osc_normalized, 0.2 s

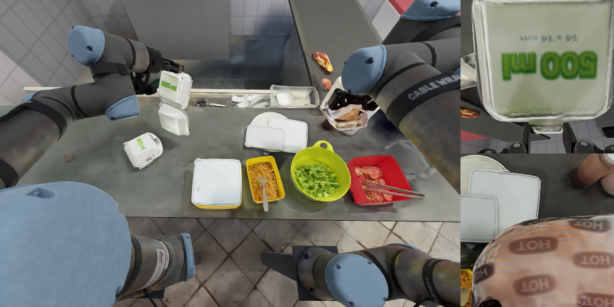R 466 -367 278, 1 0 -100, -7 -100 0, 73. L 644 201 324, 67 -35 -66, 45 89 -1, 35. Camera 67 1 762, 46 1 -89, 1 -100 0

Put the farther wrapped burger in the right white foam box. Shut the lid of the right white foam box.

[0.004, 0.369, -0.002, 0.001, 0.006, -0.127, -0.66, -0.176, 0.152, 0.118, -0.143, -0.176, -0.271, 0.20]
